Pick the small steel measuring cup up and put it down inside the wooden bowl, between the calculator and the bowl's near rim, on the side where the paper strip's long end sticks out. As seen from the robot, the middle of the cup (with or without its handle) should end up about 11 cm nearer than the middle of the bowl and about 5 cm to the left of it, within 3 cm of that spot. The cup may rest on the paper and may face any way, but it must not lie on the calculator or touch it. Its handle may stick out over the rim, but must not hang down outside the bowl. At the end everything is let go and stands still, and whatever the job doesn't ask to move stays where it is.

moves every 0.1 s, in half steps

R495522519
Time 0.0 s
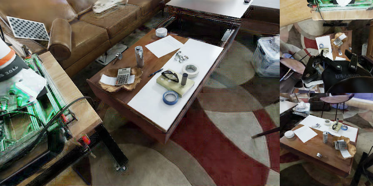C552 R458524384508599487436516575088e355436324

R492546538501498502500
R487566556503496501492
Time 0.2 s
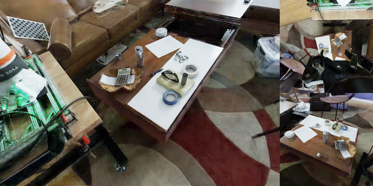C552 R458526386508599487435516574088e357436325

R483580568503496501492
R482582571503498503493
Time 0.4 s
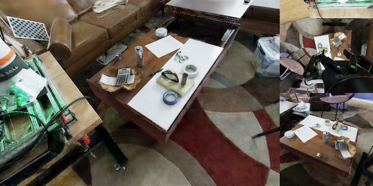C552 R457532391508599487433515573080e360435327

R486560554
R488558553503500503495
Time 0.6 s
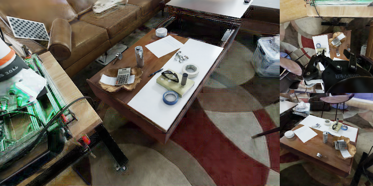C552 R456536394508599487433515572080e362434329

R488560557504500500495
R484570565504498500500
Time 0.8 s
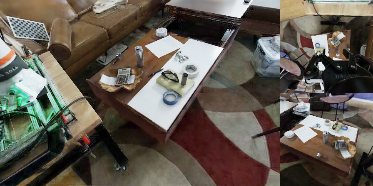C552 R455541398508599488432514572075e365433332

R485556552
R483558553503500503495
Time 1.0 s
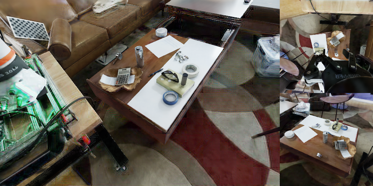C552 R454546402508599488431514571075e369432334

R485562556505500502495
R484570564505500502500
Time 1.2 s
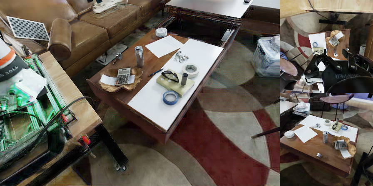C552 R454550405508599489430514570070e372431337

R487556551
R485560552503500503495
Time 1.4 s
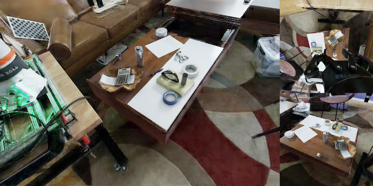C552 R453555409508599489430513570069e375431340

R486562558503500503495
R484570565505500502500
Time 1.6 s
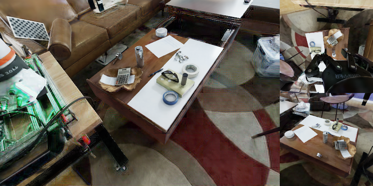C552 R452558411507599490429513570065e377431342

R489554555
R489558557503500503495
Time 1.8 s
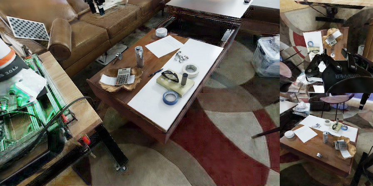C552 R450564415507599491429511569064e382431347

R493560560503500503495
R492568569503498501500
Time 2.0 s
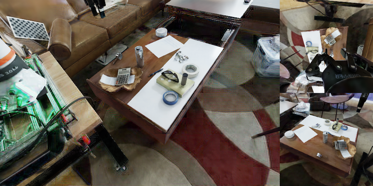C552 R449568419506599492428510569060e385432350

R496554556
R496558558501498502495
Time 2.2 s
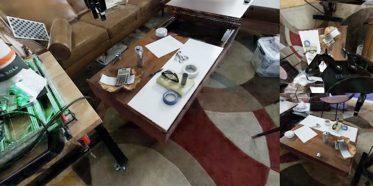C552 R448572421506600492428510569060e388432353

R497562560501498502495
R496570567
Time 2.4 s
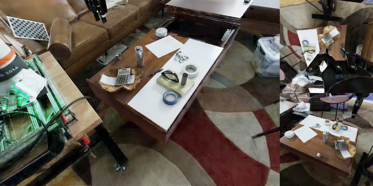C552 R448577426505600493427509568055e393434358

R497556554
R494562557502498499495
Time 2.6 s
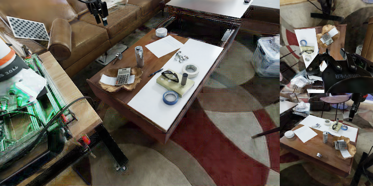C552 R447580428505600493427509568055e396435361

R495566561502496499495
R494574568
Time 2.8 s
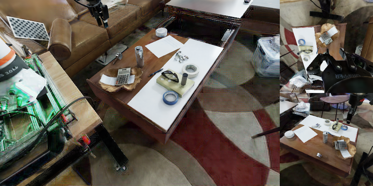C552 R446584431505600493426508567050e399437365

R495558554
R496562556503498501495
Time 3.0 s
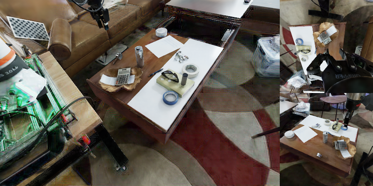C552 R445590436505600493425508566049e404440370

R499566559503498501495
R499574564
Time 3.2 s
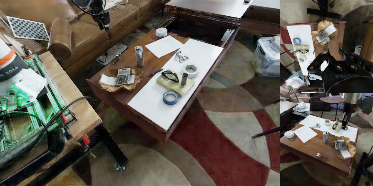C552 R444594439504600494425507565045e407443374

R500560552
R500566552502498499500
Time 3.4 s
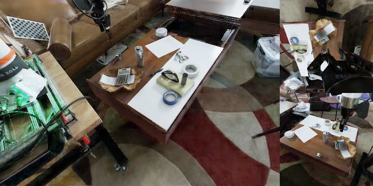C552 R443599443503600495424506565045e409446378

R502570556
R500578561502496499500
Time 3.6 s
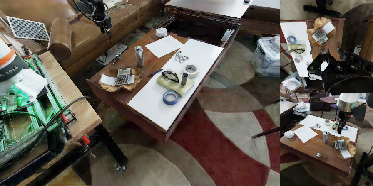C552 R442603446503600495423506564045e412449381

R501562549
R500568552
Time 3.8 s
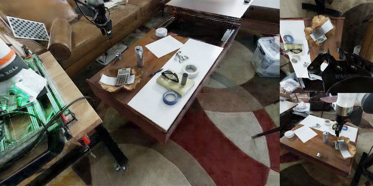C552 R441608450502600495423505563045e413453385

R503572553502498499500
R502580560
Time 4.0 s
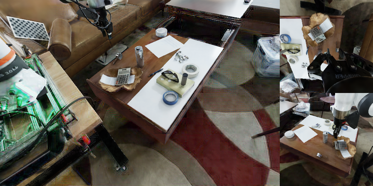C552 R441611452502600496422504563045e415456388

R503564549
R501570549502498499495
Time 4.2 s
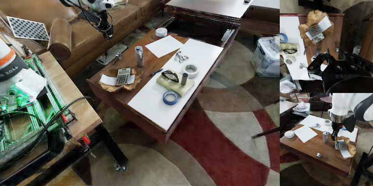C552 R440618456501600496422504562044e416461392

R503574553502496499495
R501582558
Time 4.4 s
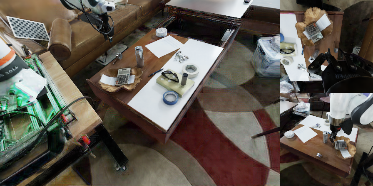C552 R439622459501600496421503562040e418465395

R504566546
R503572547501498497500
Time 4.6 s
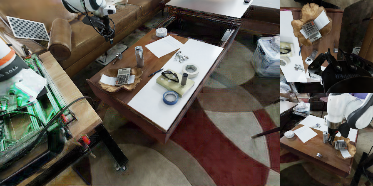C552 R439626461500600496421502561039e418469398

R501578549503498497500
R502586556503496497500
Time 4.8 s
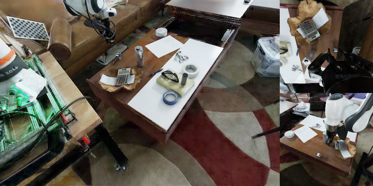C552 R438631465500600497420502560039e419474401

R504570544
R504574544
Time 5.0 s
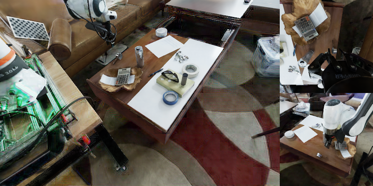C552 R437637468500600497420501560039e419479404

R504576546501498497500
R504578546503498497500
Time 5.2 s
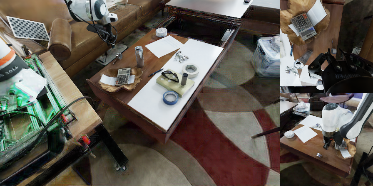C552 R437640469500600497419501559039e419483405

R505572542
R504566535501498497500
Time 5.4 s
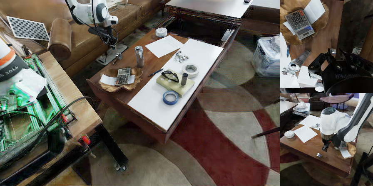C552 R436646473499600498419501559039e420489408

R506558530
R507548527501496497500
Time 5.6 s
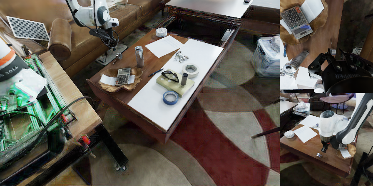C552 R436650474499600498419500559039e420493409

R508540523
R508534518
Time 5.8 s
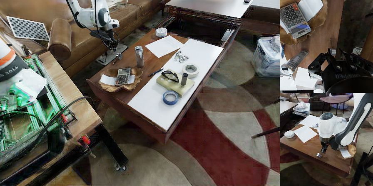C552 R436652476499600499419500559039e420495410

R507530517
R505528513
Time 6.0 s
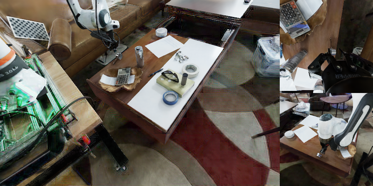C552 R436654476499600499419500559039e420497410

R504528514
R503528512
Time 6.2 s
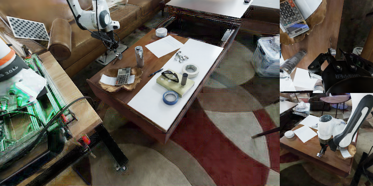C552 R436655477499600499419500559039e420499411

R504522509
R505516507
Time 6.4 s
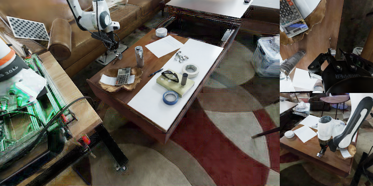C552 R436656478499600499419500559040e420500411

R506510504
R507508501
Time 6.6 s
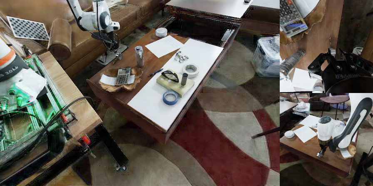C552 R436657478499600500419500558040e420501411

R506506499
R505504496
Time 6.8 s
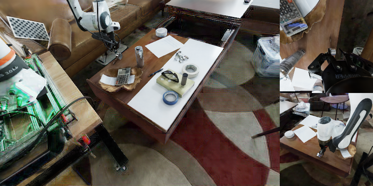C552 R436657479500600500418500558040e419501411

R503502497
hold
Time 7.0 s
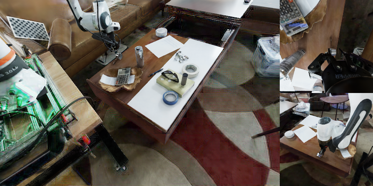C552 R436658478500600499418501557040e419502411

hold
hold
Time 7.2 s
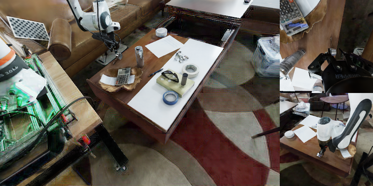C552 R437658478500600499418501557040e419502411

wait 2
R500520500
R501542502
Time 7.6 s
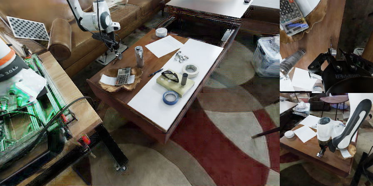C552 R437658478500600498418501557040e419502411

R503566503
R505576507
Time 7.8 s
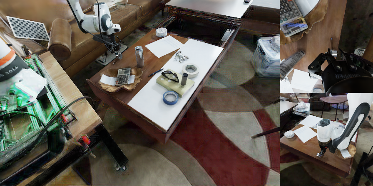C552 R437662478500600498418502557040e419506412

R504574509
R505554513
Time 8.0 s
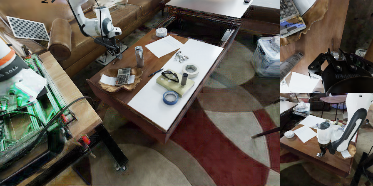C552 R437668477500600497418502557040e419511412

R504544514
R504536514
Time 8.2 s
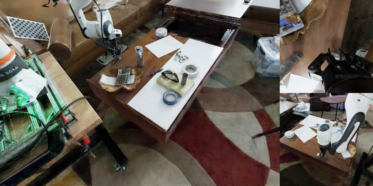C552 R437671478500600498418502557040e419514412

R503532512
R501530508
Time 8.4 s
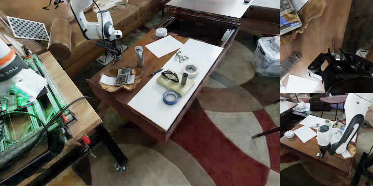C552 R437673478501600498418502557040e419516412

R501526506
R501524506
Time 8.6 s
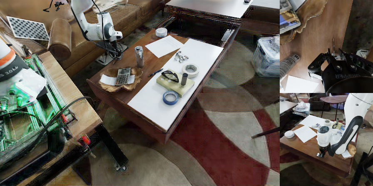C552 R437674478501600498418502557040e419518412

R501524506
R501524506
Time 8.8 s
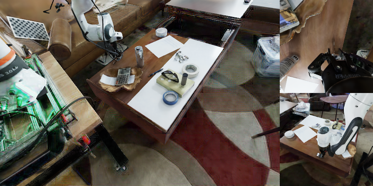C552 R437676478501600498418502557040e419520412

R502520504
R502514504
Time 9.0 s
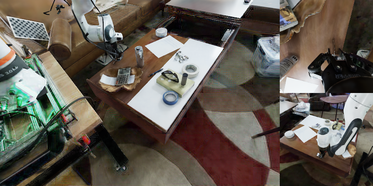C552 R437677479501600498418502557040e418521412

R502508504
R500504504
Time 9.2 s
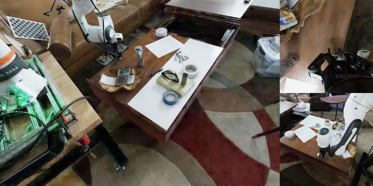C552 R437678479501600498418502557040e418522412

R499502503
R499502503501500502461
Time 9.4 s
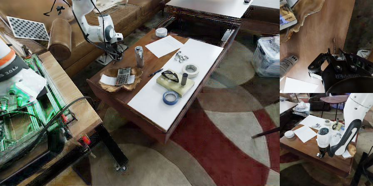C552 R438678479501600498418502557039e418522412

R498502501501500502461
R498502501501502502463
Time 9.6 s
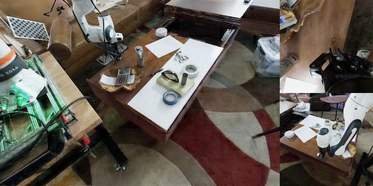C552 R438678479501600498417502556028e418522412

R497502499501502502473
R498500501501502502483
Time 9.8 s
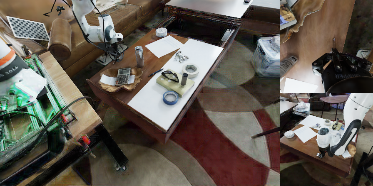C552 R438678479501600498418501557005e418522412

R498500501501500502493
hold
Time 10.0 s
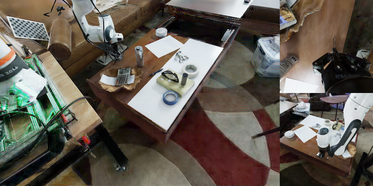C552 R438678479500600499418501557003e418522412

hold
hold
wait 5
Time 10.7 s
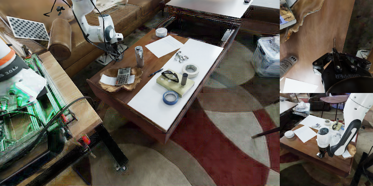C552 R437678479500600499418501557003e418522412

hold
hold
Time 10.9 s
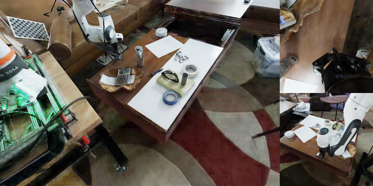C552 R437678479500600499418501557003e419522412

hold
R499470492
R496440486
